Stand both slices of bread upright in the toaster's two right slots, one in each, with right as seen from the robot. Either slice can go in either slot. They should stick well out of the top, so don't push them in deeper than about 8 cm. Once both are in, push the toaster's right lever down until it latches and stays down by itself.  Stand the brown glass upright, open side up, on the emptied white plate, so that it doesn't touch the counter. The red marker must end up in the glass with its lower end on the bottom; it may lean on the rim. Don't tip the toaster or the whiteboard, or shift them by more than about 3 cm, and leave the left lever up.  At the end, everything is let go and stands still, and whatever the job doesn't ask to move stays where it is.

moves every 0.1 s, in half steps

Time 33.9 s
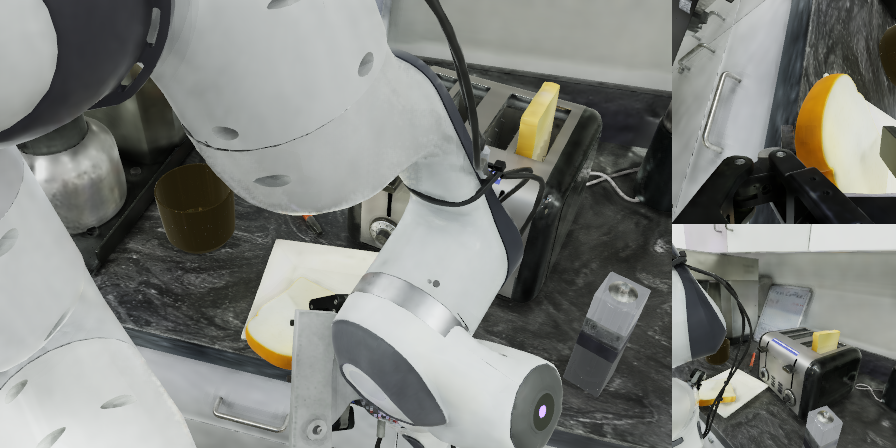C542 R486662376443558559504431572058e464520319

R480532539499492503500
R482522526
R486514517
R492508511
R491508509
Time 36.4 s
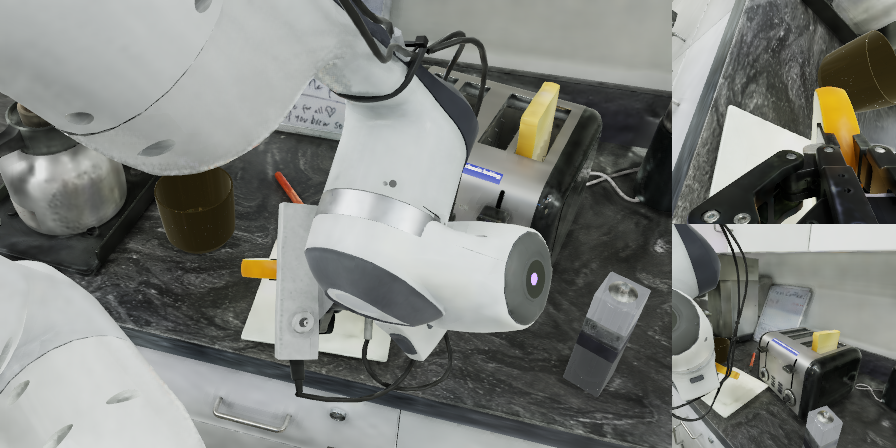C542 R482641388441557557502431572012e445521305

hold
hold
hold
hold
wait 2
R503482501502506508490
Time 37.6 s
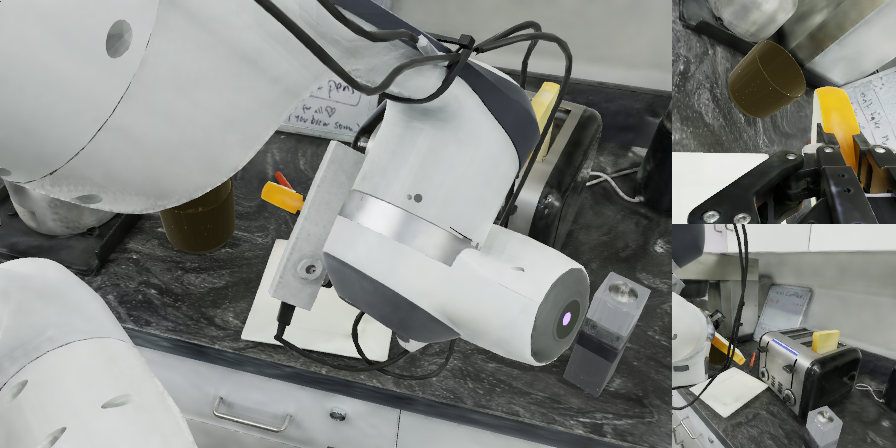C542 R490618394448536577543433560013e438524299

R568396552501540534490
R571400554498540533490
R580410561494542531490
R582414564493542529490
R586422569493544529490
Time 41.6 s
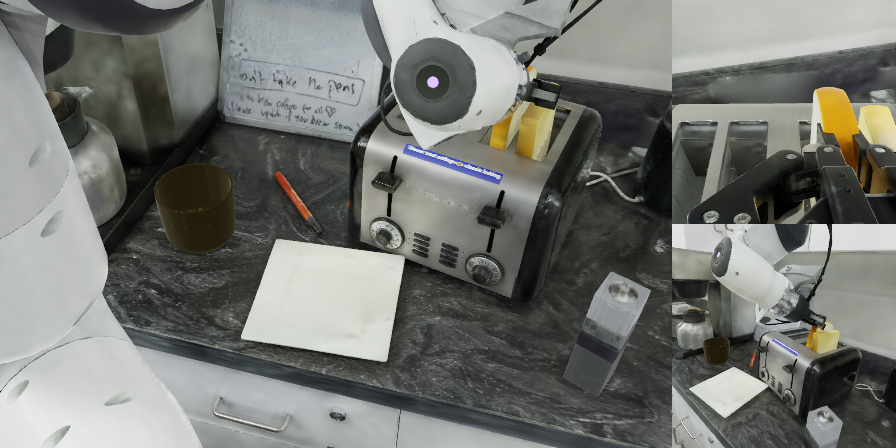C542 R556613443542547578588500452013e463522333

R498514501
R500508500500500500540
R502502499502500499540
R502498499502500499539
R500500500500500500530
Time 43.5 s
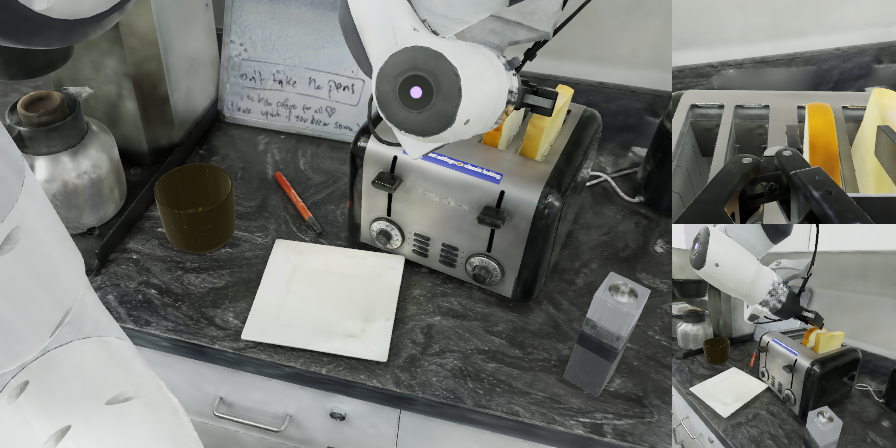C542 R551610435542546578589496455052e456520326

R480484465489470467500
R486494462486460458486
R487494457482456451486
R489496456481454449477
R490500457477456451487
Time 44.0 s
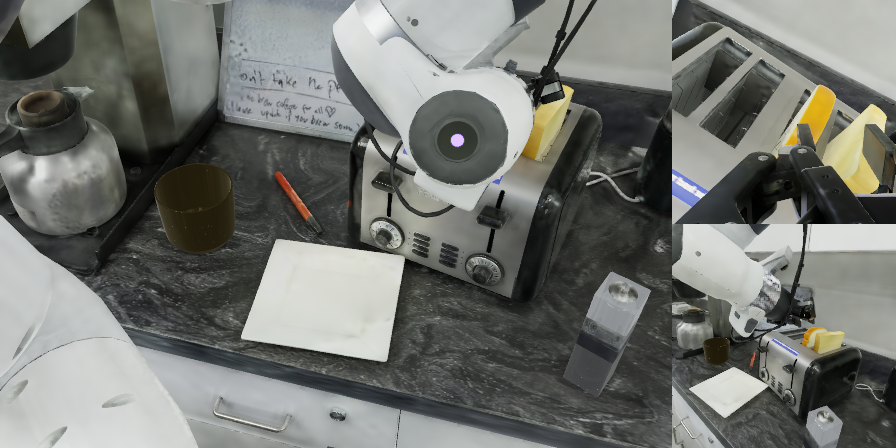C542 R547608425530544585588452494035e448520318

R494508464475456452479
R496510463474456450485
R497514465475456452479
R497514465474456453485
R498516471471456452486
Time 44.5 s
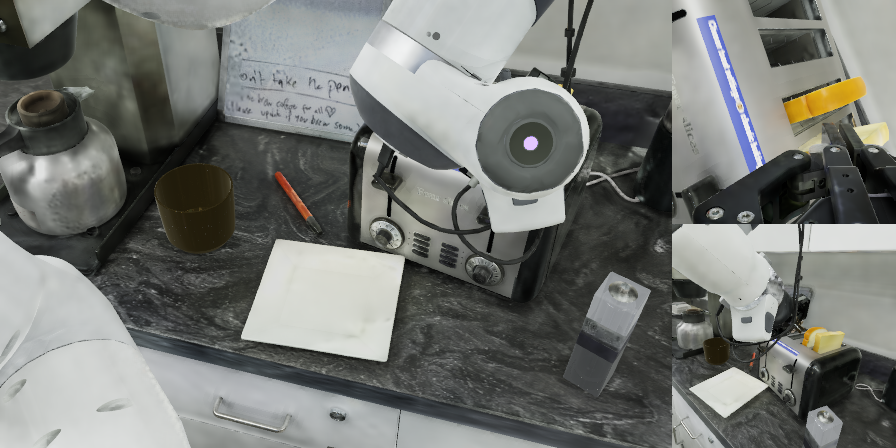C542 R546611416517554583551423540006e446520315

R500518470469456453494
R499520473470456455495
R501522474470456455500
R502522478470456455500
R503524480467456454500
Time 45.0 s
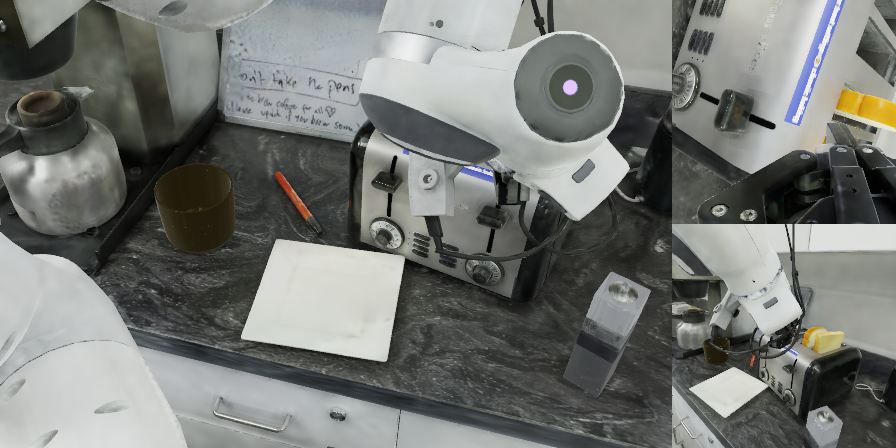C542 R545616410511568573499427568000e445520315

R504528482467456457500
R504530482465456458500
R506530485466454459500
R505528488466454459500
R504530491466454459500
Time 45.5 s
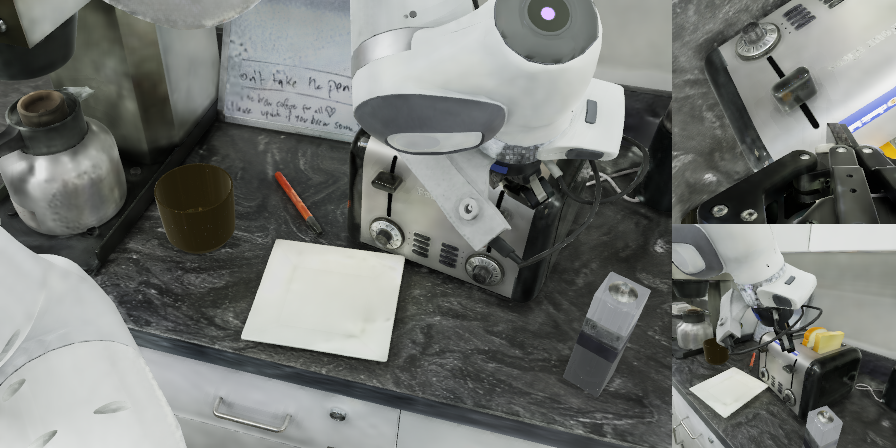C542 R545624406514584552439466571000e446520317

R504532491466452459500
R504528495471456468500
R507524496475464472500
R508516498482474480500
R504512500489484488500
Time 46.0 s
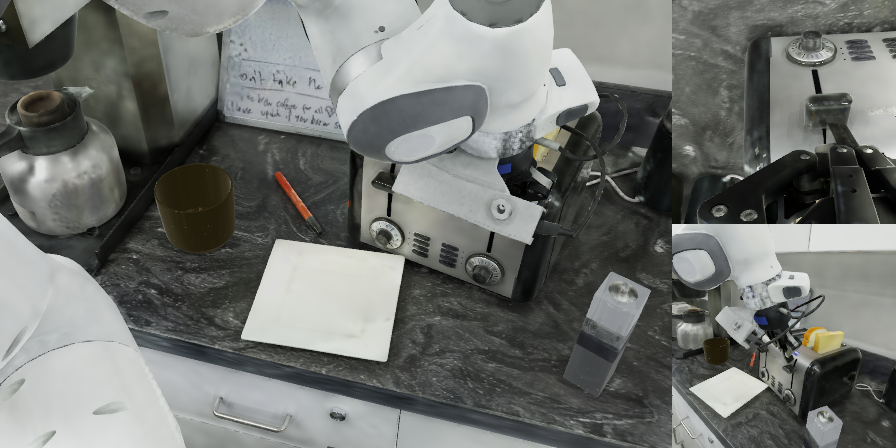C542 R545630405521590539414498550000e447520320

R504504500495492496500
R507500501
R504500503
R504500503
hold
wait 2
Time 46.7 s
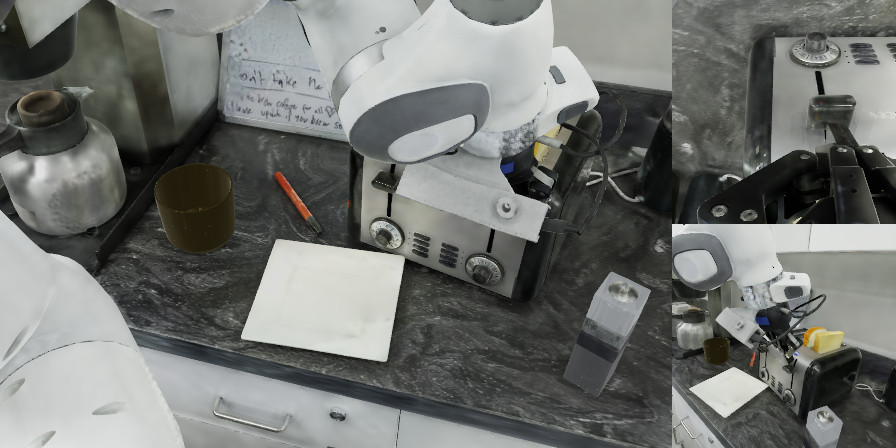C542 R545630405521590538412500548000e448520320

hold
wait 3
R500514500
R500526500
R500546500
R499554503
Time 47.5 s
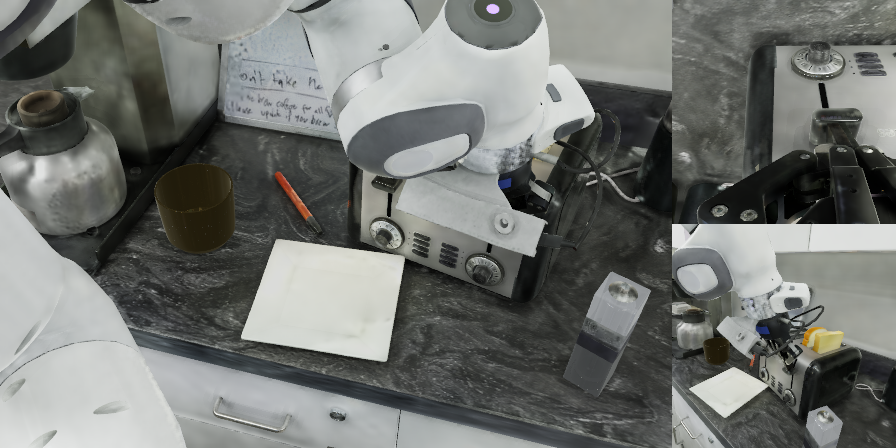C542 R545636405521590538412500548000e452520323

R498562501
R498564501
R497552499
R497546499
R496536497
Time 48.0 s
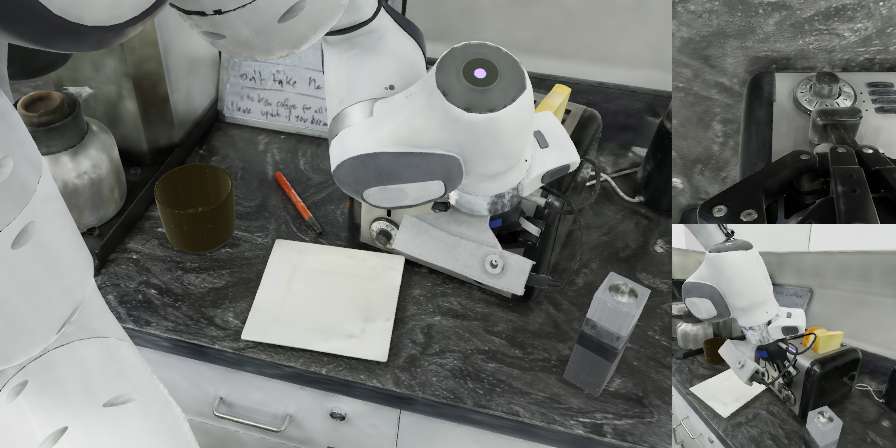C542 R546649405521590538413500548000e461521329

R496530497
R496514497
R496506497
R495498496
R494492494
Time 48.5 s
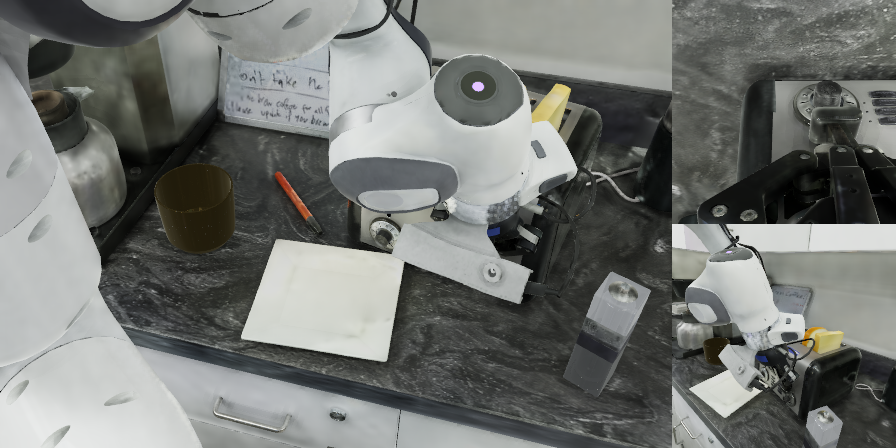C542 R546651405521590538412500548000e463521331

R491472489
R488458484
R488464482
R491474489
R495494496
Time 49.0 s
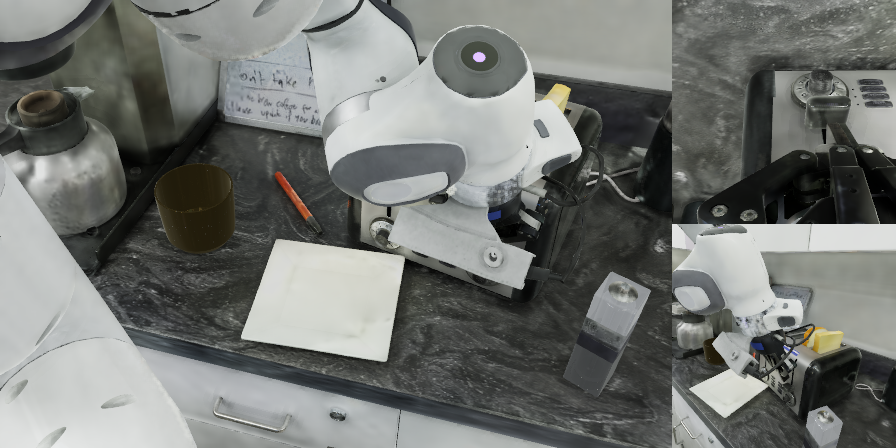C542 R544643403521590538412500548000e455520324

hold
hold
hold
R493482492
R489464485
R470448487496492500514
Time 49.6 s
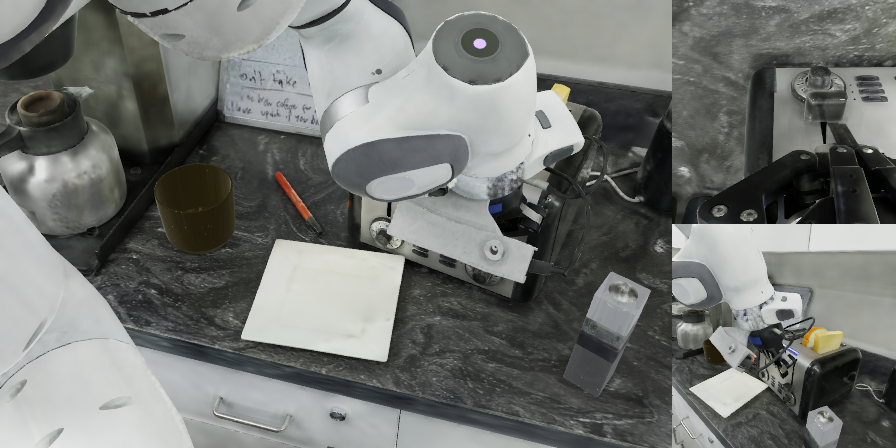C542 R543639401521590538412500547001e450520321

R451448495494484501505
R418460521491482505515
R393468539491482505506
R374480554490484503519
R374486554490488503510
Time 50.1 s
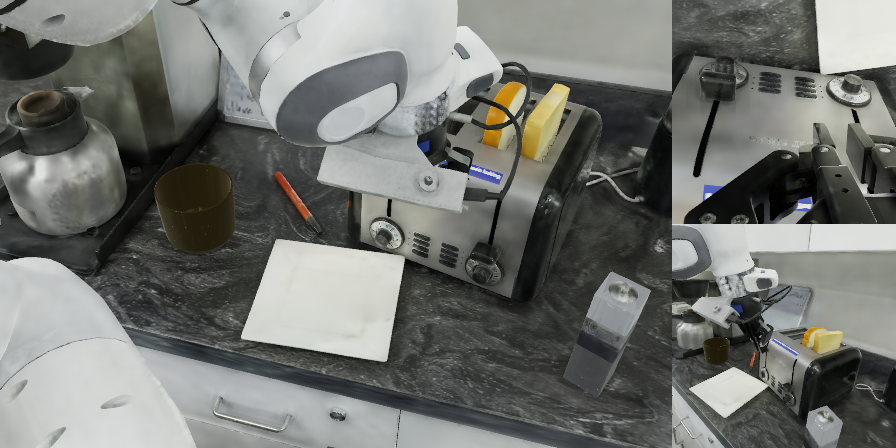C542 R518630410512593534405500532021e435522312

R376496553490490506517
R379498554491490505509
R377502555491490505508
R375504551489492504500
R376510549488492507500
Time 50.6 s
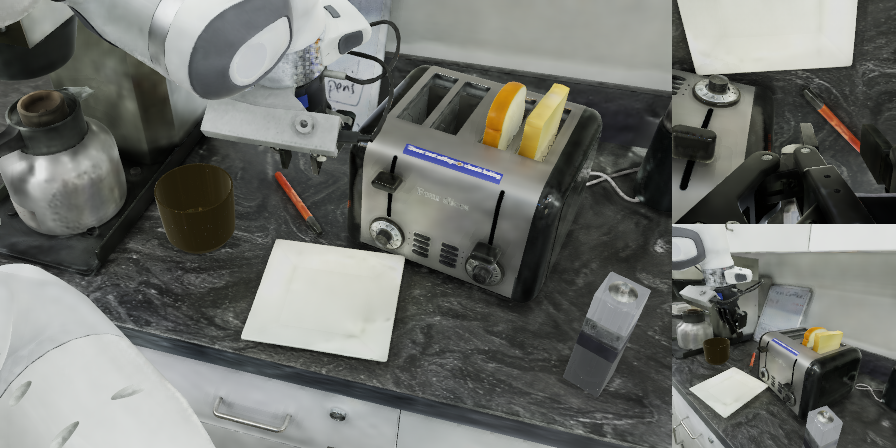C542 R488630422506596526403499524035e430524309

R377518550488492507500
R397534541488492507500
R413542537488494507500
R454540524490496506500
R481534515493496504500
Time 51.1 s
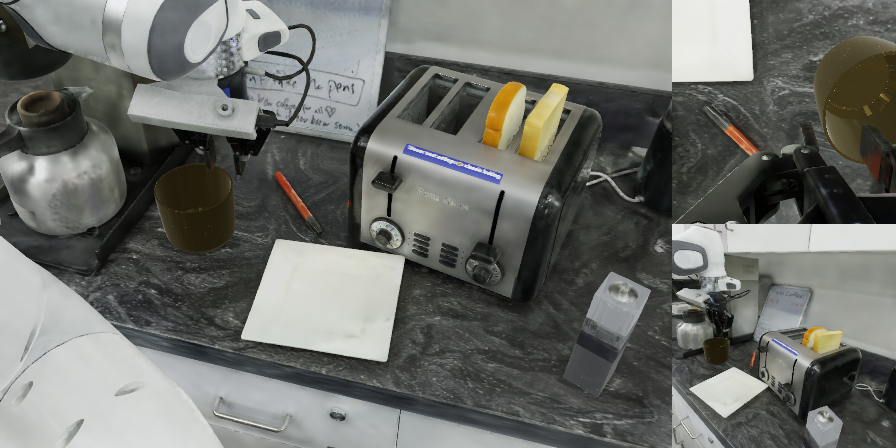C542 R463639431498599516402495518035e435522319

R501516506
R499504503
R499496503
hold
hold
hold
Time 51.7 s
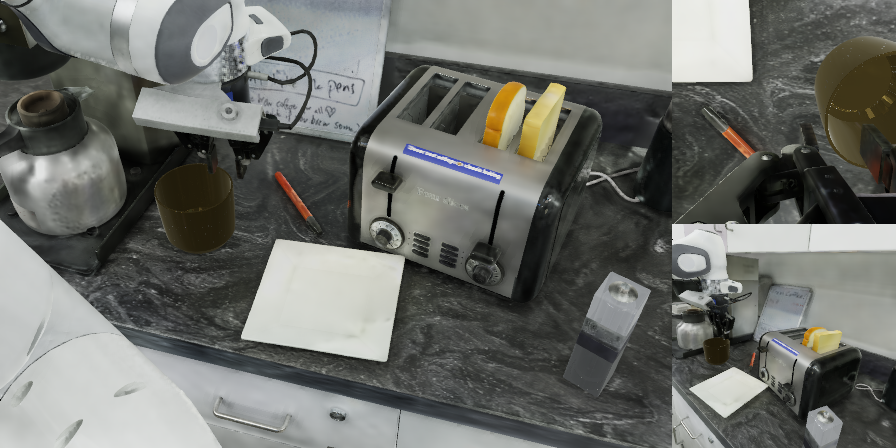C542 R463641432497599514402495517035e437521321

hold
hold
hold
hold
hold
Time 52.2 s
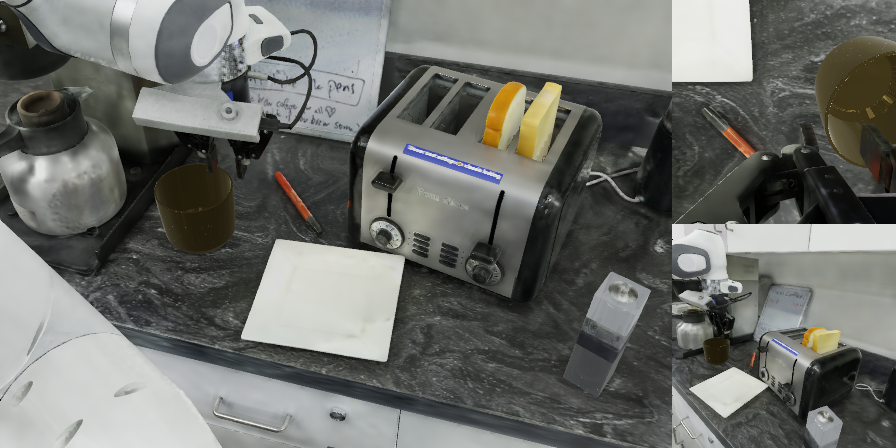C542 R463641432498599514402495517035e438521322

hold
R500514500
R499526503
R498546508
R497558515
R499552514
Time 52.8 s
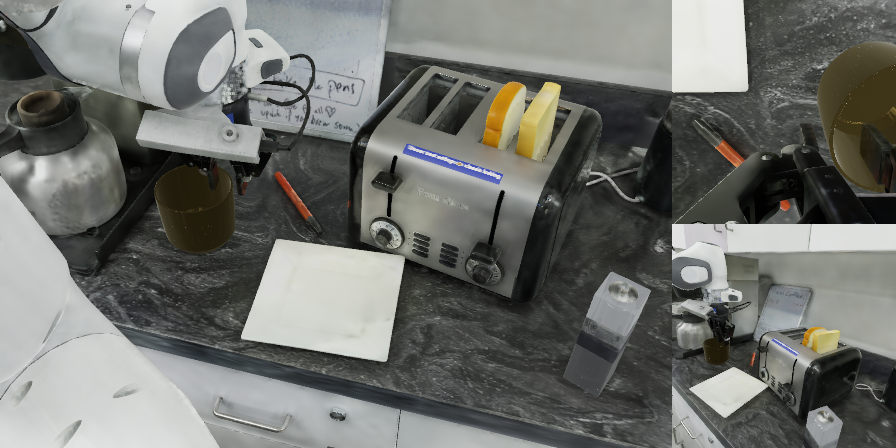C542 R462650433497599514402495517035e442521327

R500542512
R501526506
R498522505
R500518504
R500516504
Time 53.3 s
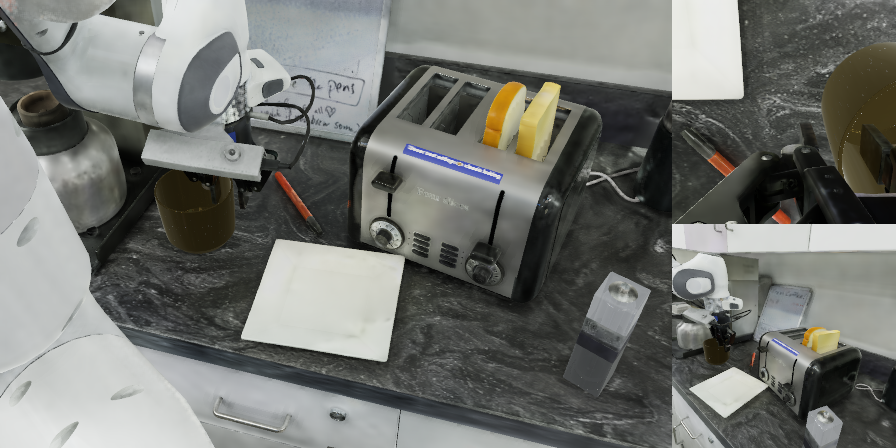C542 R462656434498599514402495517035e447521333

R500508504501500502465
R499504503501500502465
R499500503500500500468
R499502503500500500477
R499500503500500500486
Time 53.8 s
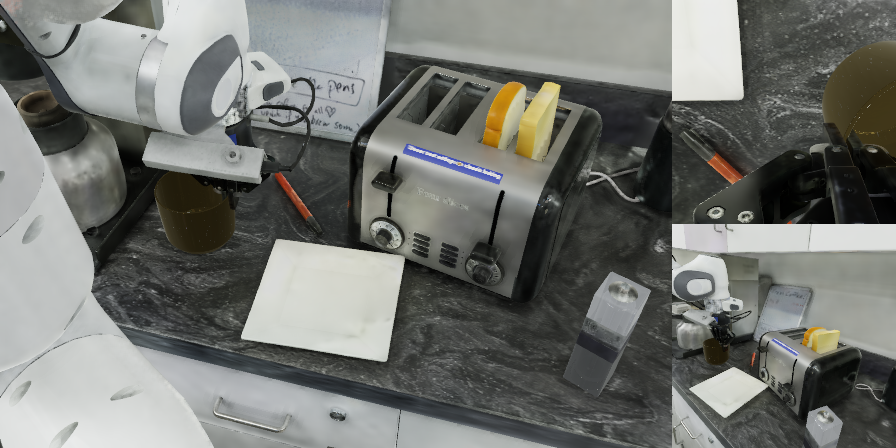C542 R462657434498599514402495517005e448521334

R499500503501500502495
R499488503501500502495
R499476503500500500495
R500450500
R498436497
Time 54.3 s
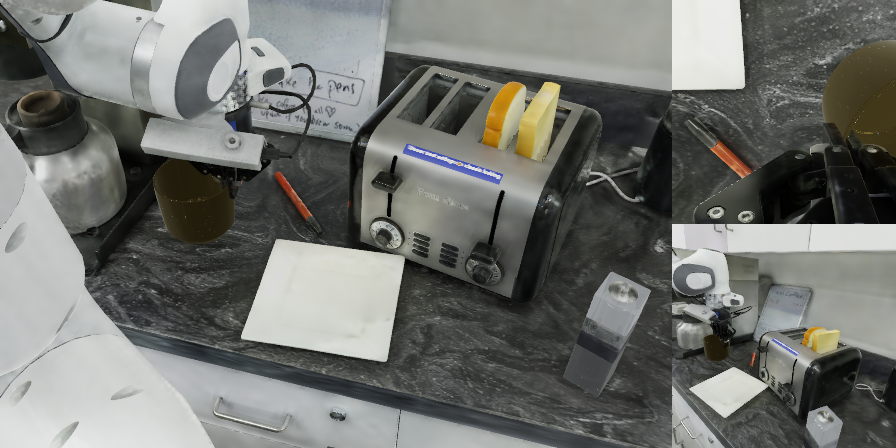C542 R462650435498599514402495517005e445521331

R498446497
R500468496
R502490499
R500494500
R497496499
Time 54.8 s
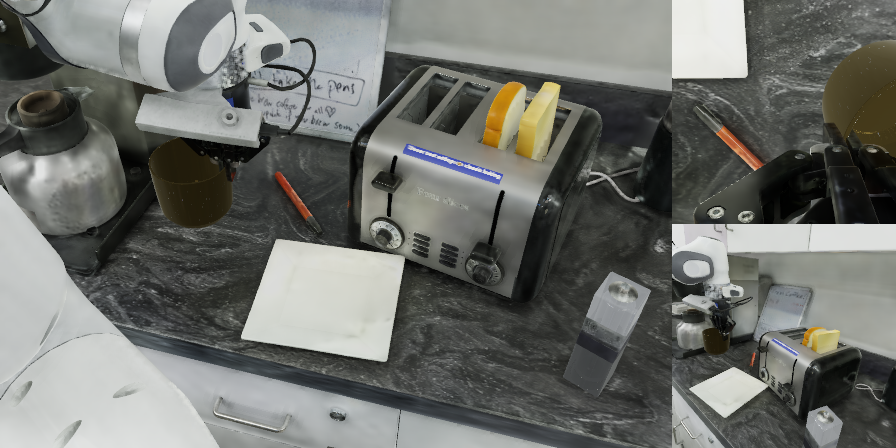C542 R462645435497599514402495517005e441521326

hold
hold
hold
hold
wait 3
R503488498500502500495
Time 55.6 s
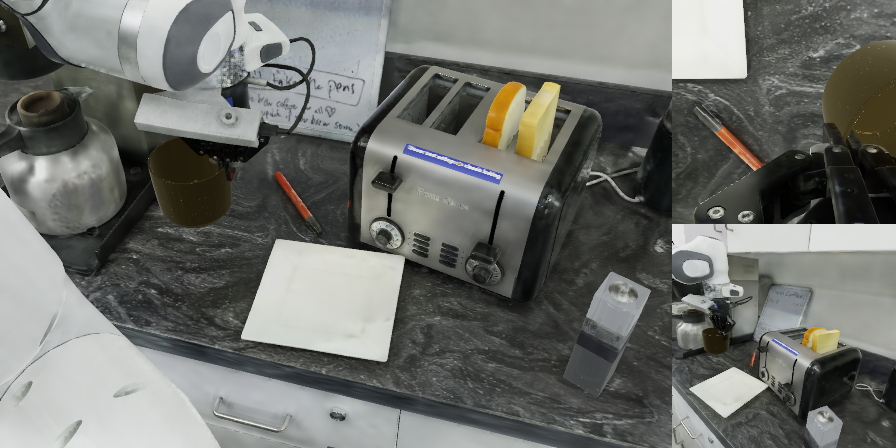C542 R462644434497599514402495518005e440521324

R509476495503504501495
R534468474503506501495
R555472455501506502495
R585486434498508501495
R595494428500508500495
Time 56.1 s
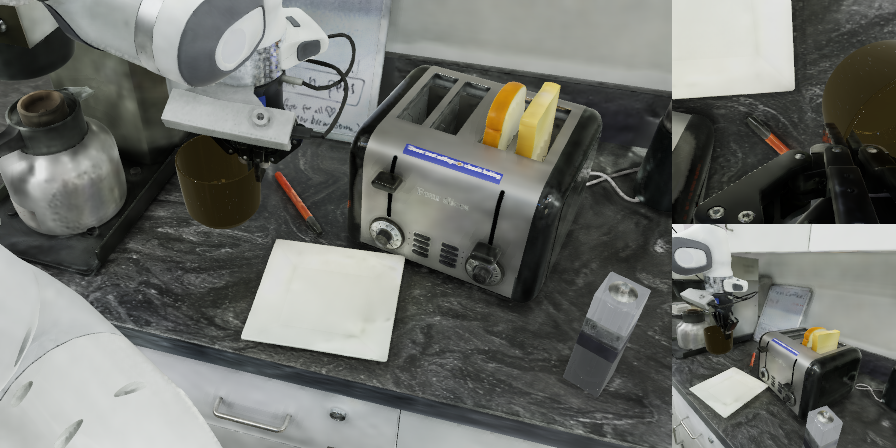C542 R473638426498599515403494523005e436522317

R601502423500506500495
R600504421500506500495
R597510423498508501495
R598516422497508499495
R579526437497506499495
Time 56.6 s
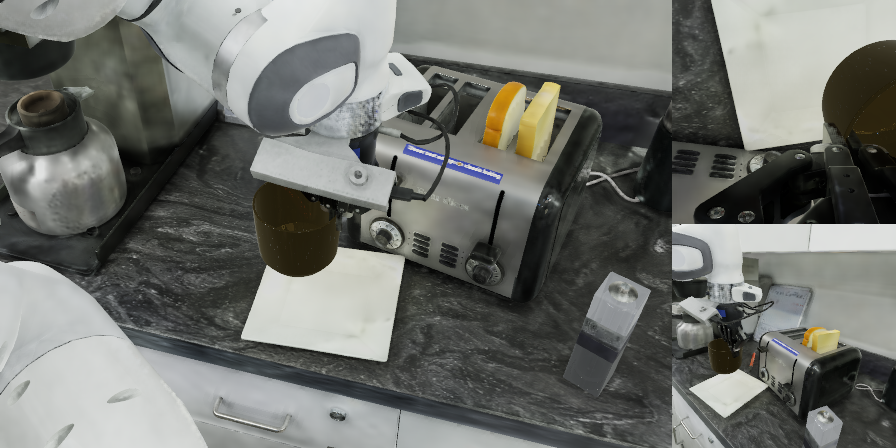C542 R501641404498599515405494531005e436522313

R563532453499506498495
R533536477
R519534489499504498495
R504516500
R502506503
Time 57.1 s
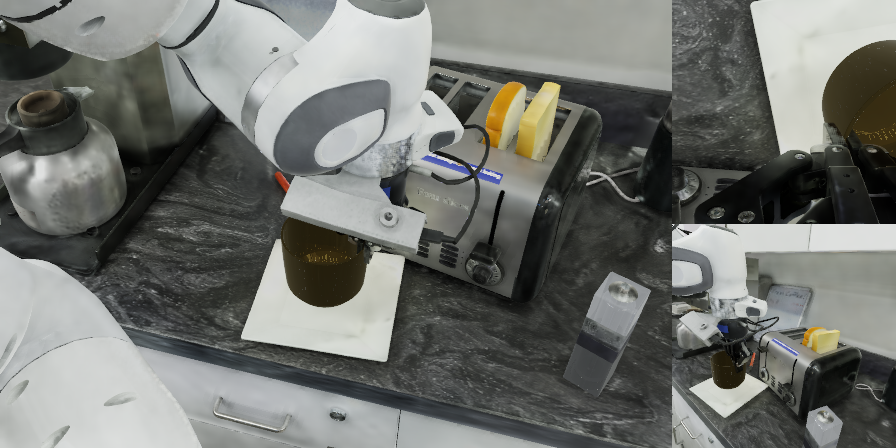C542 R508647399499599514406494534005e440521316

R503500501
hold
R503514501501500502495
R505528502
R505536502
R504534503
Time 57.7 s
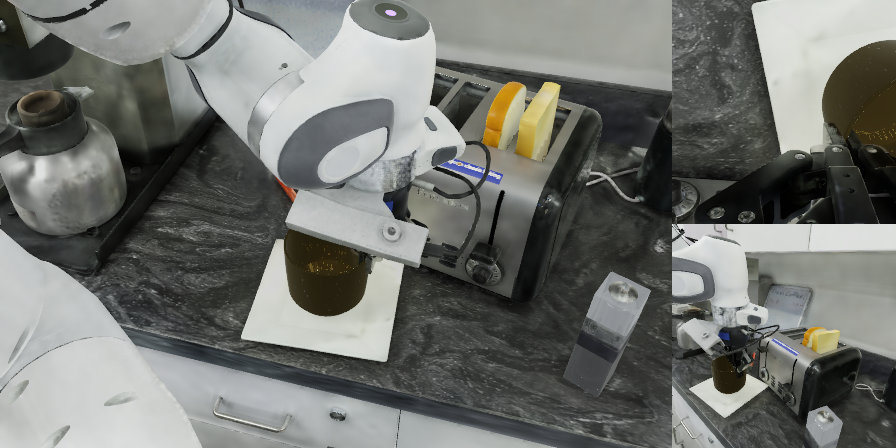C542 R508652399498599514406493535005e444520319

R499522503
R501518502
R501510502501498502540
R501506502501498502540
R501502502500500500539
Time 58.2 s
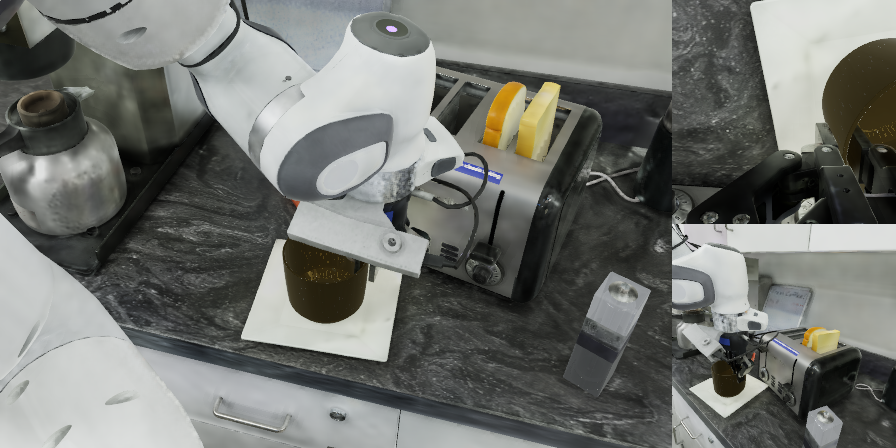C542 R508655399498599515406493534019e446520320

R500502500500500500530
R500502500500500500522
R500502500500500500513
hold
hold
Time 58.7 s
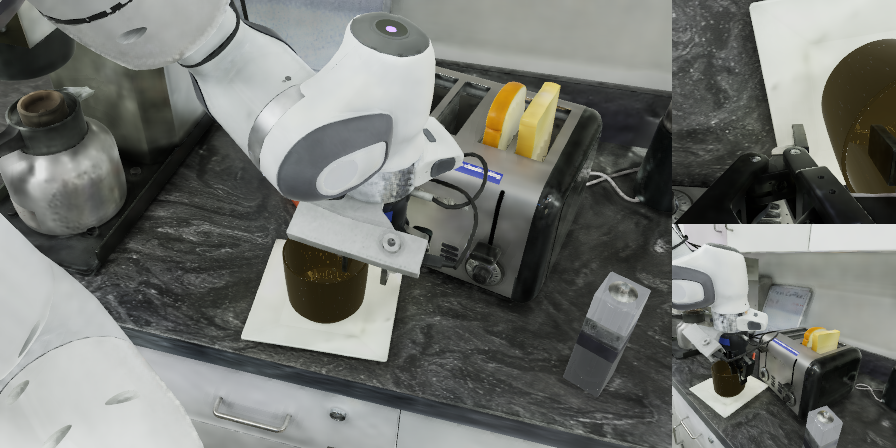C542 R508655399498599515406493534045e445520320

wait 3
R501484497
R500470496
R500442491499498498500
R499428487499496498500
R493428495502484492500
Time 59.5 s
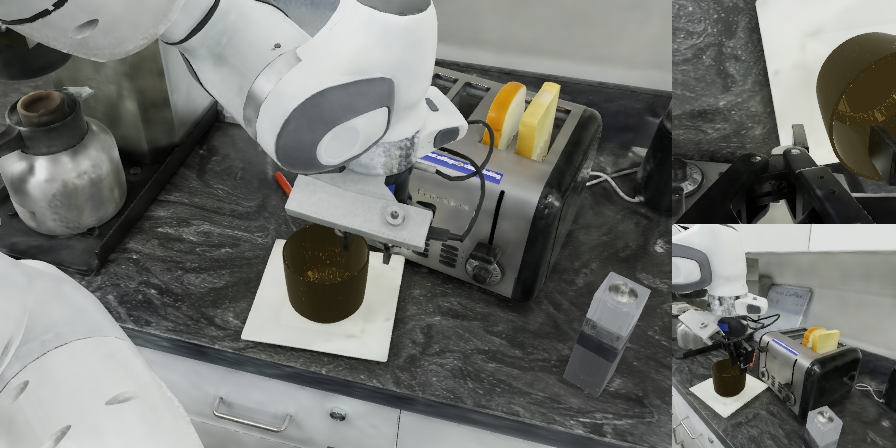C542 R508643399499599516405495530045e438521313

R486438503506472485500
R465462531505466481494
R452476550503466480494
R443496582499468482491
R442508597496470484500
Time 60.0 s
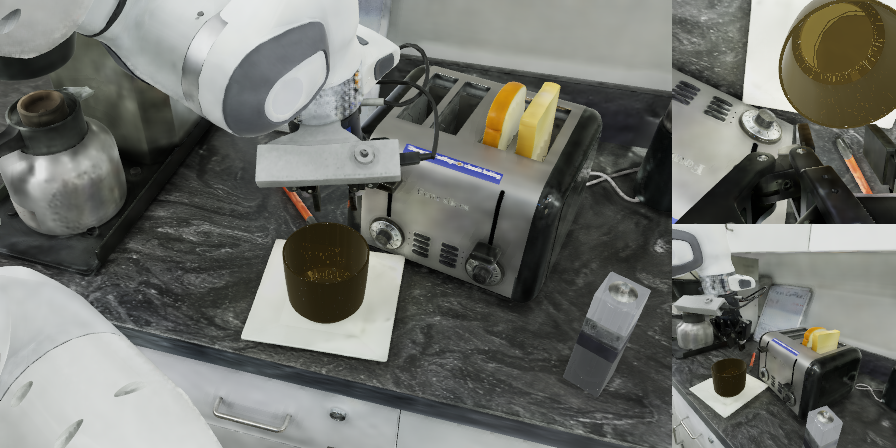C542 R499635409509597520400509503039e432523306

R445522611493472488493
R451526610492474491500
R458530609492476493500
R463532610490478494500
R467542610487478493500
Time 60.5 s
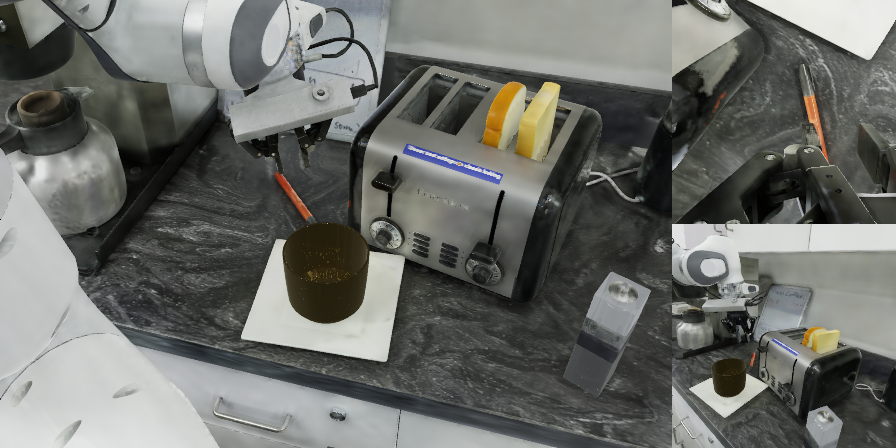C542 R483644440512598516405516475032e449521331

R472548610485476494500
R483556588485478497500
R493556570484480500500
R502544536487484498500
R503528517492490498500
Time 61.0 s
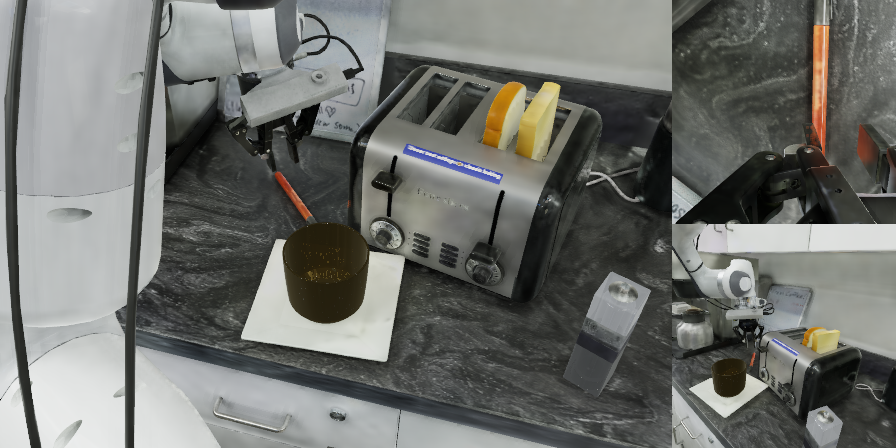C542 R479657458510599507411512456032e469529353

R504508500
R506498499
R504496500
R504498500
R503498498
R503498498
hold
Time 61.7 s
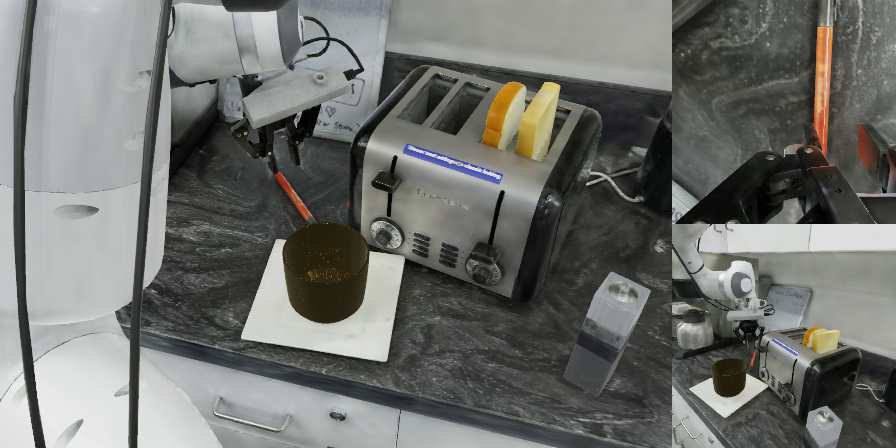C542 R480659458511599506412512455032e470530354

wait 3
R503518501
R503536501
R505558504
R507564508
R507546508
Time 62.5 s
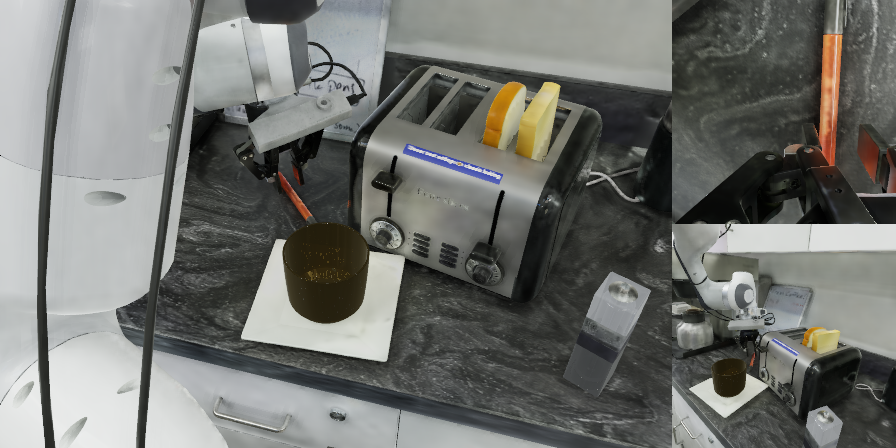C542 R481669458511599505412512455032e474534359

R502530508
R500516504
R499516503
R502512503501500502468
R502504503501500502468
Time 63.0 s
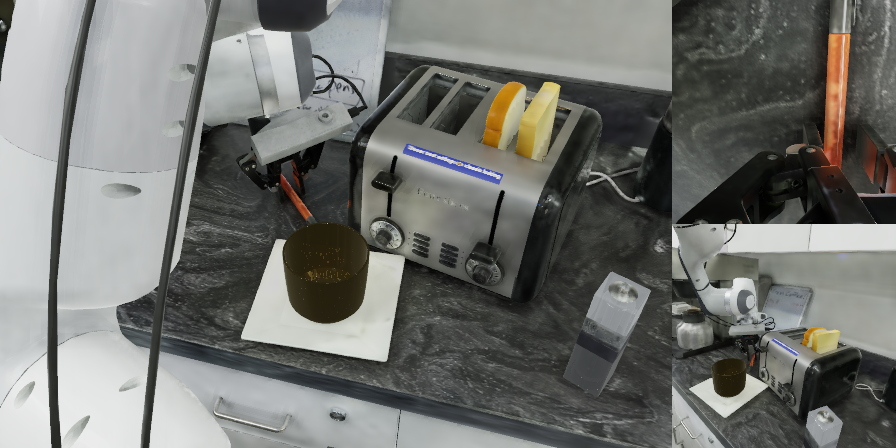C542 R481673458511599505412512455025e475536362

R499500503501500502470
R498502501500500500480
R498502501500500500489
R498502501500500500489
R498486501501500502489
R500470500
